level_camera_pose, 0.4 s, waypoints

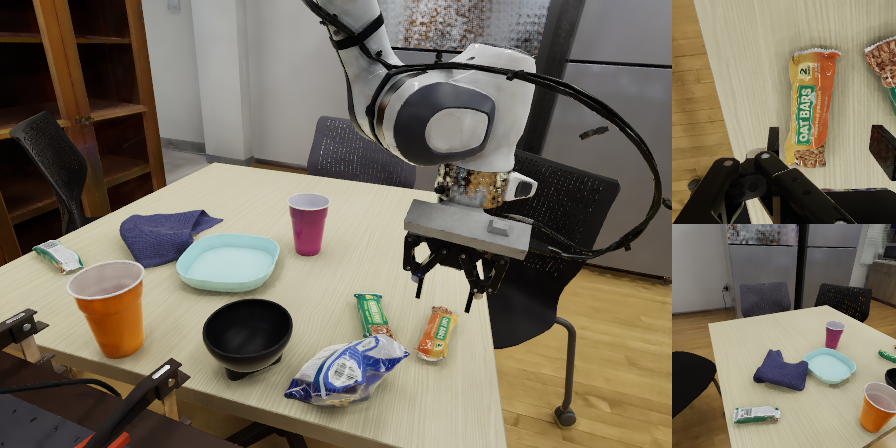R 177 342 475, -1 100 3, -92 -2 38, 68. Camera 421, 2 43 90, 100 -5 0
R544585369499600503408498538068

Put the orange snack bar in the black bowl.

R546588368500600500407500536068
